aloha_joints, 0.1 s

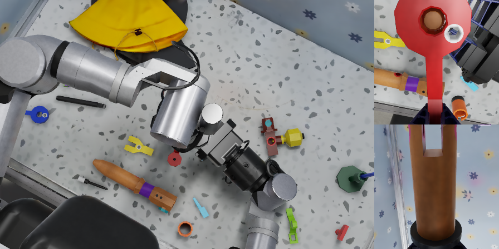R joints -26 -19 17 -59 -128 66 -24, 402 17 172, 27 96 0, -96 27 0, 22. L joints -103 37 -75 -94 100 86 -6, 328 -10 256, 0 0 -100, 25 -97 0, 12. Camera 191 -101 1317, 16 9 -98, 48 -87 0
[-1.805, 0.643, -1.317, -1.633, 1.745, 1.506, -0.113, 0.11, -0.460, -0.332, 0.292, -1.024, -2.229, 1.158, -0.419, 0.21]

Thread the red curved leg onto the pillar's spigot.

[-1.794, 0.638, -1.325, -1.639, 1.735, 1.494, -0.118, 0.00, -0.460, -0.332, 0.292, -1.024, -2.229, 1.159, -0.419, 0.00]
